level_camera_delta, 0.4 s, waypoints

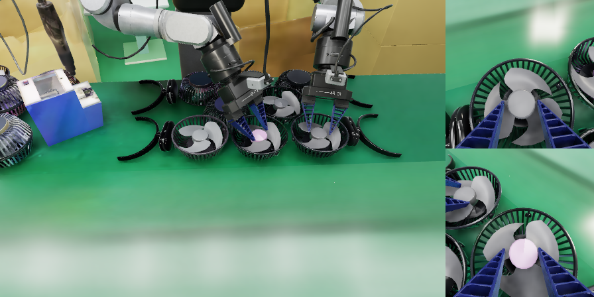R 93 559 589, 53 69 -49, -68 0 -74, 51. L 251 558 598, -16 69 -71, -98 1 22, 51. Camera 610, 0 72 69, 100 0 0

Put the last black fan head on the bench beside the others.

R498472501500500500501 L497473503500500500501
